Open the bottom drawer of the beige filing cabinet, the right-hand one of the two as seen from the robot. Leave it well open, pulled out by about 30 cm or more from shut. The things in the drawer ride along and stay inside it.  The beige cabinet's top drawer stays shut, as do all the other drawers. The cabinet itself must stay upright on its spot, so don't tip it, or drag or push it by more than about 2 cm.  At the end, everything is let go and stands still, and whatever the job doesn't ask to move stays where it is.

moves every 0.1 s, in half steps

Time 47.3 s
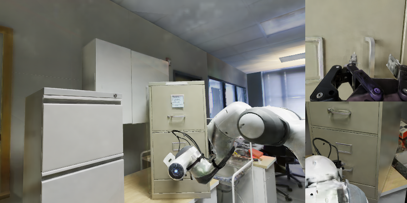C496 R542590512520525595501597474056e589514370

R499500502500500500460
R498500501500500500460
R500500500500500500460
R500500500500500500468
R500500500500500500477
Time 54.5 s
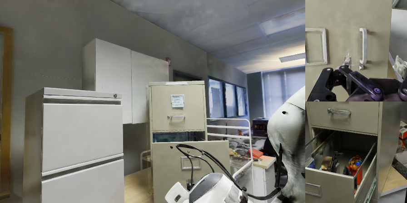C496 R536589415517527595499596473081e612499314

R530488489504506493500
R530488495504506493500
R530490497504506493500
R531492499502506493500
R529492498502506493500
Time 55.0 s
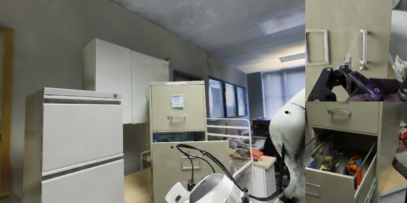C496 R538589414518526595500596473081e613499313

R524492497503504495500
R516494497
R510496499
R504498501
hold
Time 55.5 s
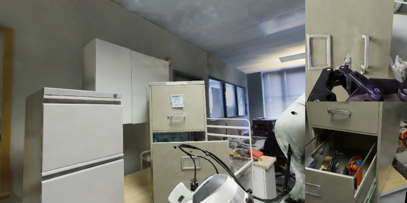C496 R540587414520525595501597474081e615500311

hold
hold
R496502501
R496502501
R496502501
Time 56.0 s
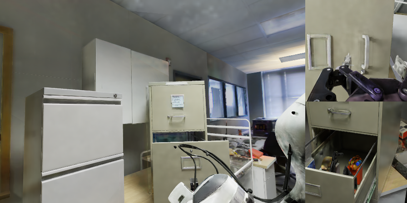C496 R540587414520525595501597475081e615500311

R496502501
R496502501
R496502501
R496502501
R496502501
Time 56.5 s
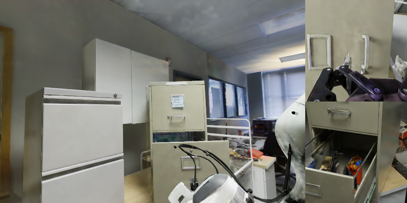C496 R540587414520525595501597475081e615500311

hold
hold
hold
hold
hold
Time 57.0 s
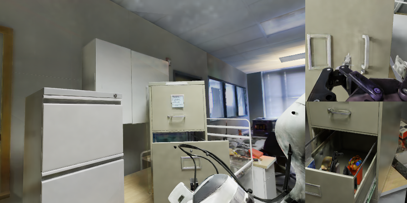C496 R540587414520525595501597475081e615500311

done
